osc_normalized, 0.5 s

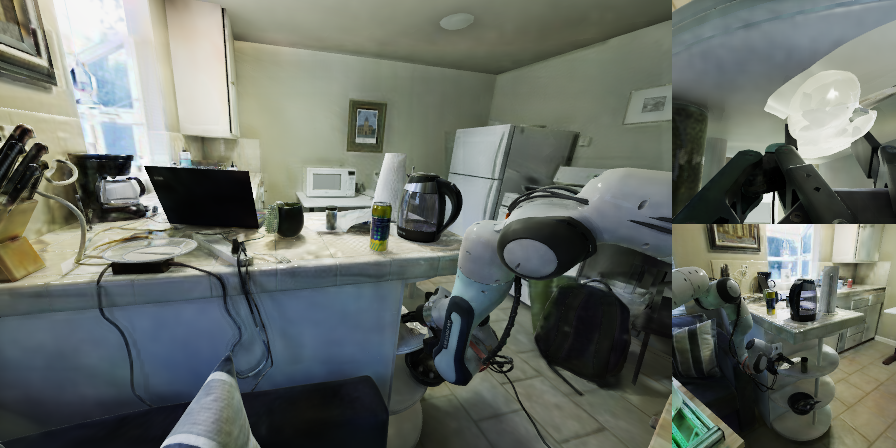R 690 -38 -290, 78 -17 -60, 20 98 -3, 45. Camera 134 617 293, 82 -49 -28, -50 -86 4

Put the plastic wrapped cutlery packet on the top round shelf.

[0.001, 0.000, -0.001, -0.004, 0.003, 0.006, 0.89]
